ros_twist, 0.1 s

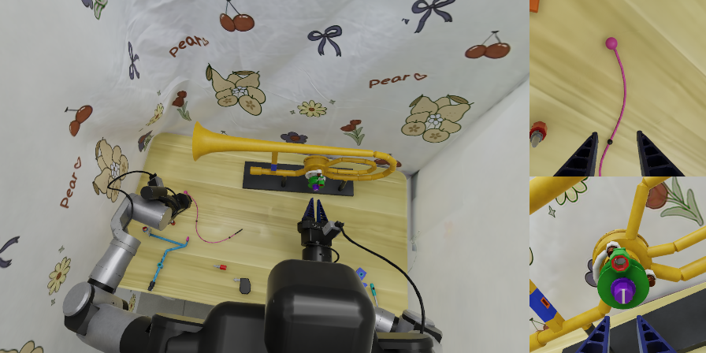R 451 -89 177, 100 1 0, 1 -89 -46, 23. L 433 344 82, 42 -12 -90, 49 -80 34, 33. Camera 20 56 1292, 41 2 -91, 7 -100 1

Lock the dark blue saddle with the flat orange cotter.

right_twist: {linear: {x: 0.000, y: 0.000, z: 0.000}, angular: {x: 0.00, y: 0.00, z: 0.00}}
right_gripper: {position: 0.022}
left_twist: {linear: {x: 0.050, y: 0.134, z: -0.037}, angular: {x: 0.48, y: -0.02, z: -0.15}}
left_gripper: {position: 0.034}
